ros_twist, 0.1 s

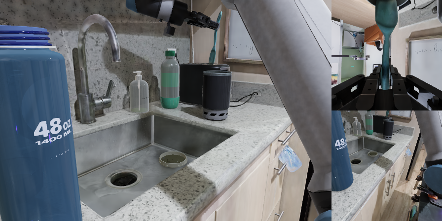R 530 -390 494, -68 -68 -28, 71 -71 0, 14. Camera 142 382 410, 59 -77 -26, -79 -61 0

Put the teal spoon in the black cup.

twist: {linear: {x: 0.000, y: -0.001, z: -0.123}, angular: {x: 0.00, y: 0.00, z: 0.00}}
gripper: {position: 0.000}
